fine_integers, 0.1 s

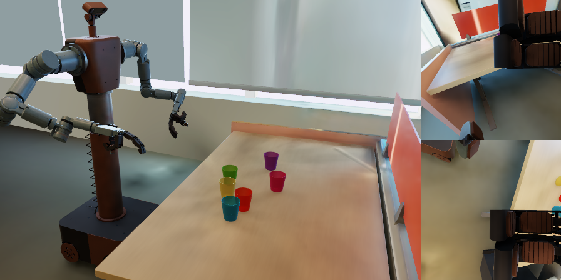R 443 -431 207, -4 -14 -99, -96 27 0, 144, tips -78 -42 124, -125 -203 92, -100 -217 86, -14 -82 62, 6 -92 53. L 362 368 87, 83 32 -46, 31 -95 -11, 146, tips -81 47 121, -118 210 87, -92 222 82, -12 83 61, 8 92 53. Base. Head 0 37. Camera 1425 -1714 842, -37 87 -34, 92 39 0
44296,-43112,20684,18264,-24028,1295,14433,-7843,-4244,12361,-12497,-20310,9233,-10029,-21668,8631,-1413,-8153,6154,553,-9172,5266,36215,36788,8665,-24737,-3120,-14622,14649,-8098,4726,12070,-11801,21029,8681,-9235,22234,8215,-1214,8252,6103,835,9177,5284,0,0,0,2,6528

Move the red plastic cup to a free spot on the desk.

44285,-43099,20660,18261,-24029,1268,14471,-7862,-4265,12359,-12552,-20387,9147,-10052,-21702,8592,-1413,-8162,6174,554,-9177,5281,36194,36773,8658,-24743,-3125,-14609,14580,-8061,4701,12071,-11805,21036,8673,-9239,22240,8207,-1214,8252,6103,835,9177,5284,978,179,0,0,6525
